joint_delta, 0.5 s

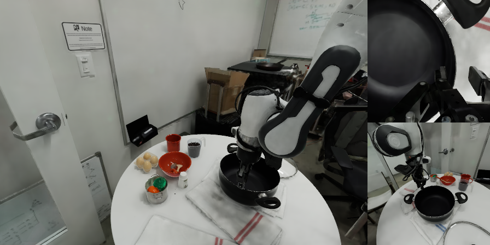R joints -2 49 1 -115 -2 163 -3, 559 1 135, -2 2 -100, -6 100 2, 36. Camera 446 515 627, 53 -71 -46, -80 -61 1

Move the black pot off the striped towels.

R518508487507509515521499
